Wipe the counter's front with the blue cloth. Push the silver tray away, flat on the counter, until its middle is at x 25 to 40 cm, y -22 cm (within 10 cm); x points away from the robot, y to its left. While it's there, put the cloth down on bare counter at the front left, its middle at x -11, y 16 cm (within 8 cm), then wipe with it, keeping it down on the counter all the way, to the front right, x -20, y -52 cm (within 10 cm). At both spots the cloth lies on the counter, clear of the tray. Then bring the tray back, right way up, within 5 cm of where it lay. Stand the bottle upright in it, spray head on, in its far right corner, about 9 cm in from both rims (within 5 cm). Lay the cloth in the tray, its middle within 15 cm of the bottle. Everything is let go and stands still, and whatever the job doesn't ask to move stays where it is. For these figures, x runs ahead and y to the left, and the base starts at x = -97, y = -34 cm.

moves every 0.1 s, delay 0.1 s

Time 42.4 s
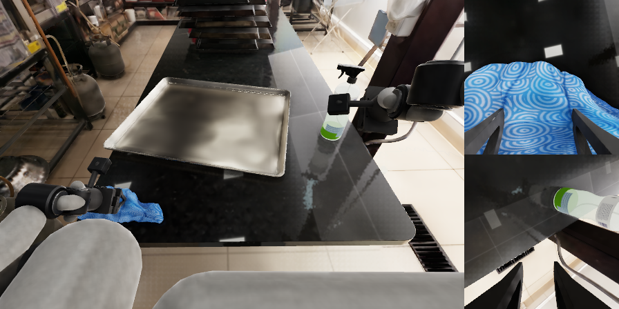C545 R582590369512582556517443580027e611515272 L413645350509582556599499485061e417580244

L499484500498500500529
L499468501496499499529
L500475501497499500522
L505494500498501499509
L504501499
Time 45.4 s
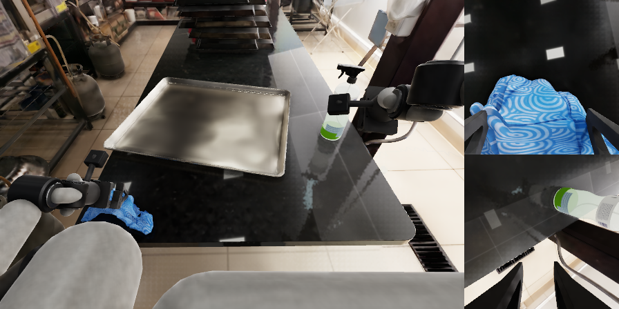C545 R582590369512582556517443580027e611515272 L413639350507582557599501487088e417580242

L498508498500499500460
L499507496499499500460
L498502498500499500460
L497495504502500501460
L497494505502500501460
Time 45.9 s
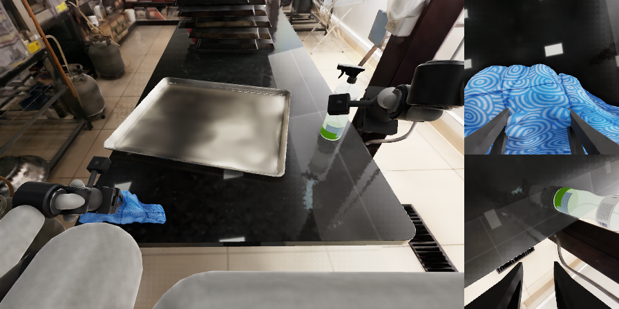C545 R582590369512582556517443580027e611515272 L414643348508583555599499487051e418580242

L497493505502500501460
L498495504502500501460
L498493503
L498492503
L499495501
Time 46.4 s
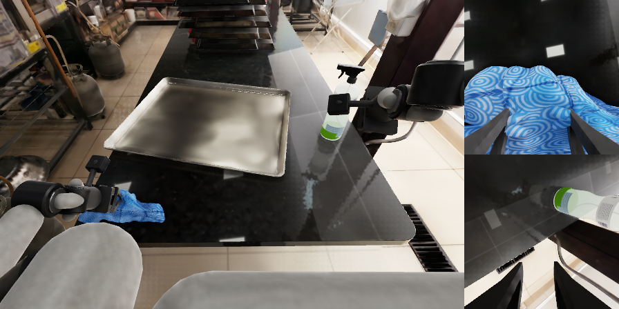C545 R582590369512582556517443580027e611515272 L413642349507582556599501487051e418580242

L502498500
L502498500
L502497501
L502497501
L502498500
hold
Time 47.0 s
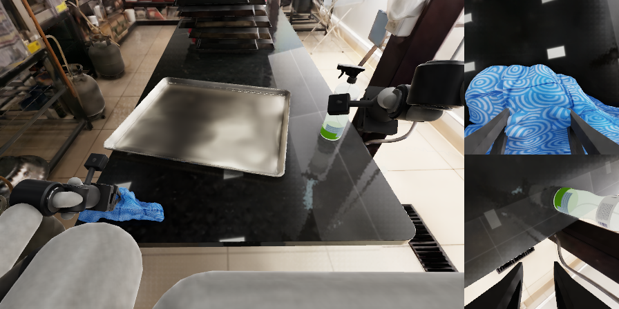C545 R582590369512582556517443580027e611515272 L413641349507582557599501487051e418580242

hold
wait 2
L500502500
L500507501
L500511501
L498512502
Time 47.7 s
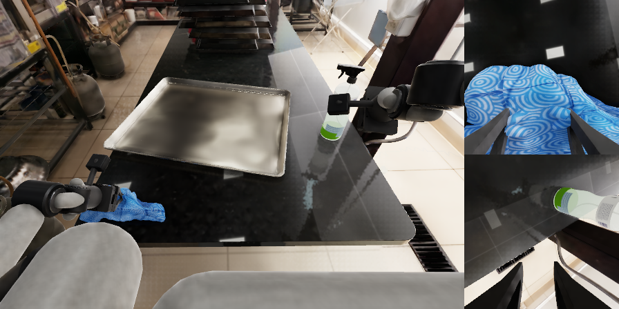C545 R582590369512582556517443580027e611515272 L414643349507582557599500487051e418580242

L509505503500501500490
L522504500499502500490
L530503499499504500490
L531503498498504499490
L529504498498503500490
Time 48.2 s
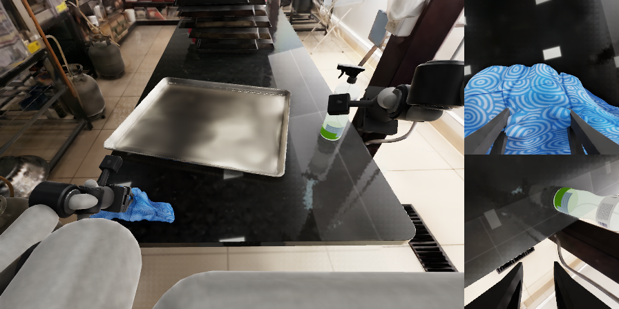C545 R582590369512582556517443580027e611515272 L422644351510582557599500483051e419582244

L530504499498503500490
L531504498498504500490
L530503498499504500490
L531503497499503500490
L530503497499503500490
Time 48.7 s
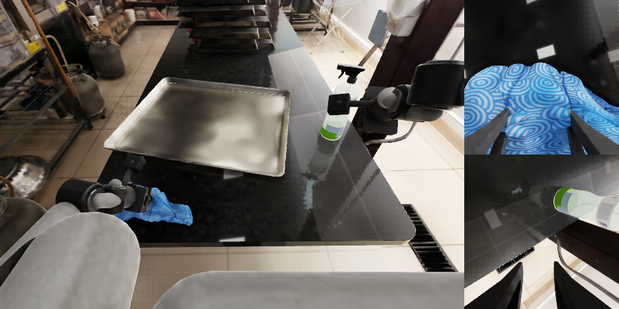C545 R582590369512582556517443580027e611515272 L436645351513582555597500477051e421584245

L531503498498503499490
L530503498498503500490e513513503
L531503498499503500490e515515502
L533504497499503499490
L531503497499503499490
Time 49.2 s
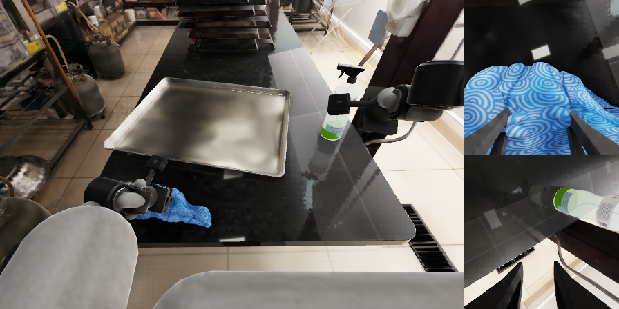C545 R582590369512582556517443581027e611515272 L451645351516582555596500471051e425589247

L530502497499503500490
L530503497499503500490
L532503496498503500490e518514504
L531503498498503500490e521515504
L533503498499504499490
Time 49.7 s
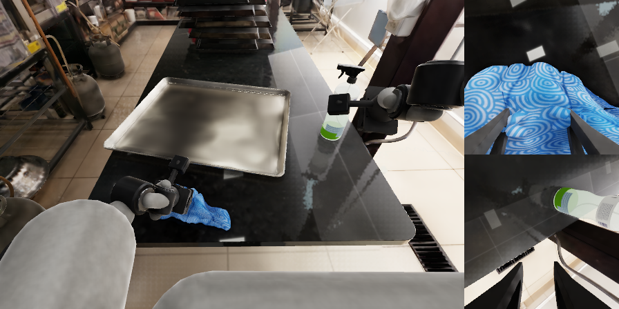C545 R582590369512582556517443581027e611515272 L465645351518582554594501467051e431594250

L533503497499504499490
L530503497498504500490
L530503497498503500490e521512505
L528503499499503501490e523513504
L533504497499504499490
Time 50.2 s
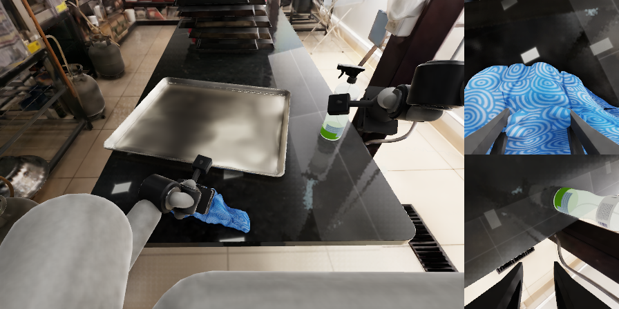C545 R582590369512582556517443581027e611515272 L480645351521582553592501461051e438598253

L535504495498504498490
L529504497498503500490
L529504498498503501490
L530504498498504501490e522508506
L529504498498504501490e524508504
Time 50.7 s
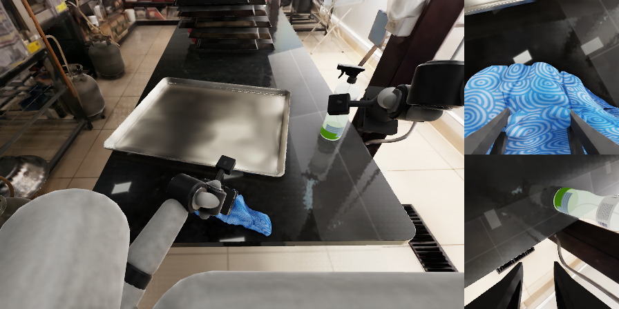C545 R582590369512582556517443581027e611515272 L496645351526582551589500455051e446602257

L532504496498503499490
L532505495498504499490
L529504497498504501490
L529504497499503501490
L530504496499503501490e523504504
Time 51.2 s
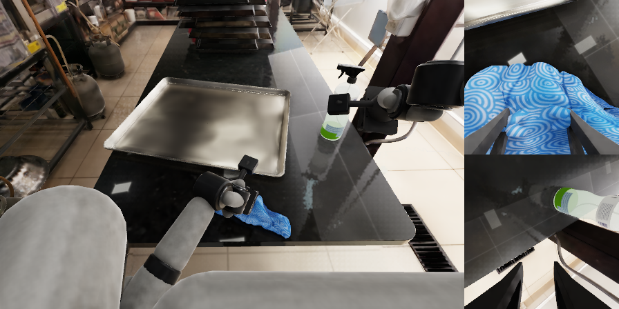C545 R582590369512582556517443581027e611515272 L511645351530582550586499450051e456605260

L529504497499504501490e524504503
L531505495497504500490
L532505495497504500490
L531505496498504501490
L529505496499504502490
